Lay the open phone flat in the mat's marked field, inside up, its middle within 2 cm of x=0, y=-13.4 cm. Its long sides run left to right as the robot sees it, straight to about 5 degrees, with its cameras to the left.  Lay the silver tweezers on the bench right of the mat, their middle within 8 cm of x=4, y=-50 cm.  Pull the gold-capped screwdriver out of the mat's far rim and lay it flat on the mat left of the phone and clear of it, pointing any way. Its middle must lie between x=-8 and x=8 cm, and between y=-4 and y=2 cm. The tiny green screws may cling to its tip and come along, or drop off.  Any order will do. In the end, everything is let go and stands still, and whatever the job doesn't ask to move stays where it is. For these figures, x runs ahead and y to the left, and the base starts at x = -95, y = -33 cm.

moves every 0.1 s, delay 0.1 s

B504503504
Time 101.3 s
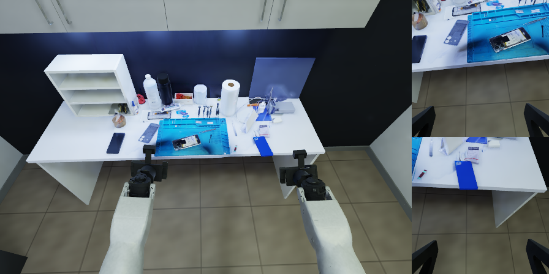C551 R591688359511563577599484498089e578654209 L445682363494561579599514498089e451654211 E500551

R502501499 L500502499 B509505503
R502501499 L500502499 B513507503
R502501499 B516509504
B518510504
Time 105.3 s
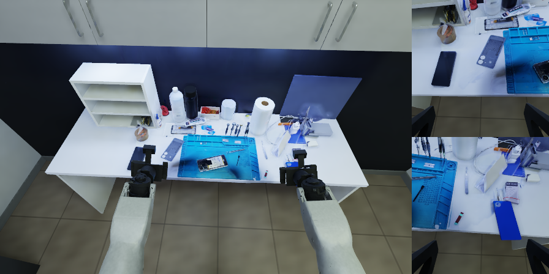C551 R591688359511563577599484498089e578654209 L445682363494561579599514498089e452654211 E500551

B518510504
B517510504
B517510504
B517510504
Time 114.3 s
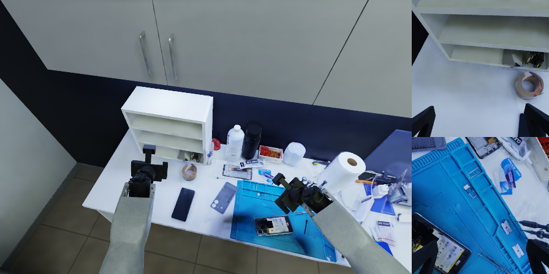C551 R580711336486590541562476574089e622640214 L445682363494561579599514498089e452654211 E500551

R504525477486471486500e531476534
R505521484488475488500
R501523484489477490500
R496525481489476490500
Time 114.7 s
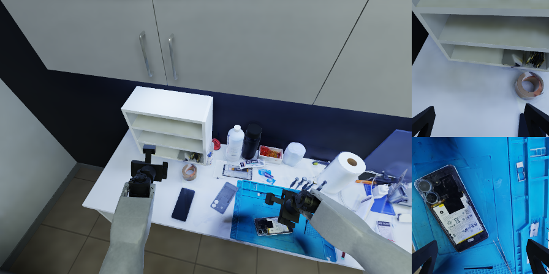C551 R580722325490598519529485594089e632633223 L445682363494561579599514498089e452654211 E500551

R495523483489477491500
R497519489489479491500
R500516500494487494500
R498514509499493498500
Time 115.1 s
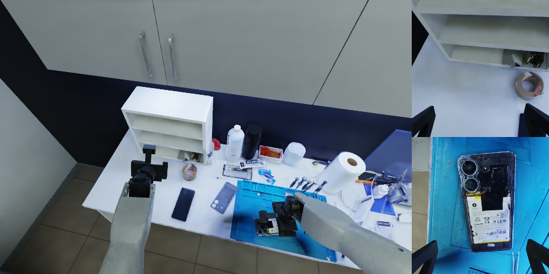C551 R578733316500600499496501600089e631631233 L445682363494561579599514498089e452654211 E500551

R498515506
R500516501
R498510499
R497504499
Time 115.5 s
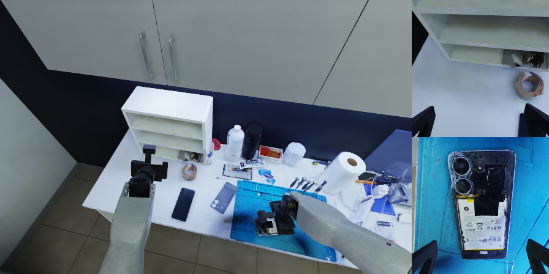C551 R578737318500600500494500600089e628632236 L445682363494561579599514498089e452654211 E500551

R498501500
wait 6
R500510502500499500500
R501520504500498500500
R501526503
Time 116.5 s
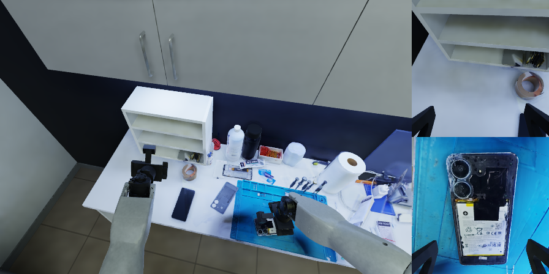C551 R578740318500600500493500600089e626633236 L445682363494561579599514498089e452654211 E500551

R499525502
R499519502
R499514501
R499509502
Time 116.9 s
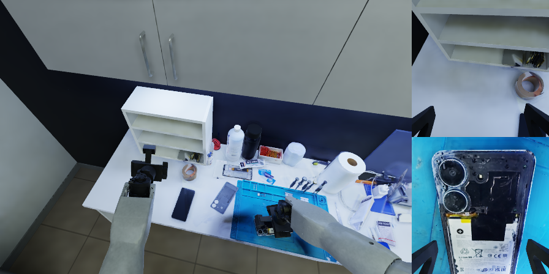C551 R578750318500600500492500600089e621636238 L445682363494561579599514498089e452654211 E500551

R500506503
R501502503
R501500502
R501499502500500499478
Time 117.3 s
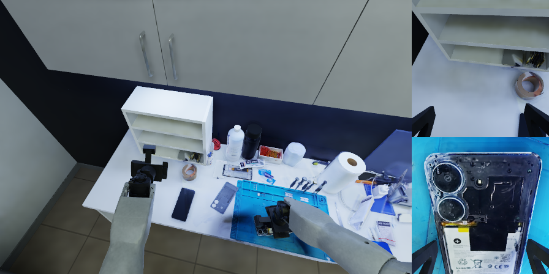C551 R578752319500600500492500600089e619637238 L445682363494561579599514498089e452654211 E500551

R501499501500500499478
R501500501500500500489
R500500501500500500491
R501500500500500500490
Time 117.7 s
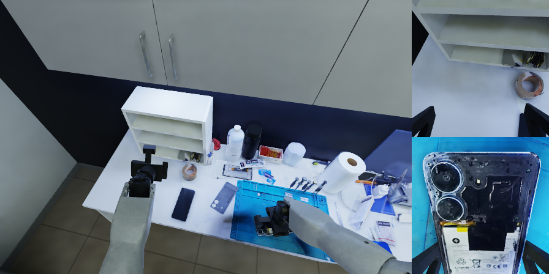C551 R578752319500600500492500600077e619637238 L445682363494561579599514498089e452654211 E500551

R501499501500500500490
R501494500
R500488499
R500486498
R501488498
R503494498
R502497499
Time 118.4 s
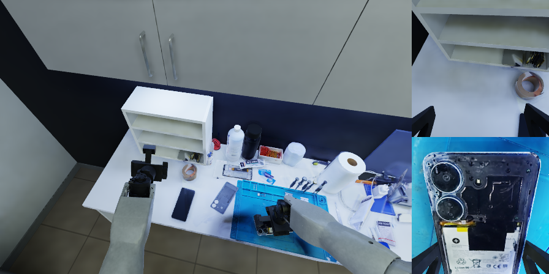C551 R577747319500600500491500600077e621636238 L445682363494561579599514498089e452654211 E500551

hold
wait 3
R501500502500506500490
R501501505500511500490
R499503508500517500490
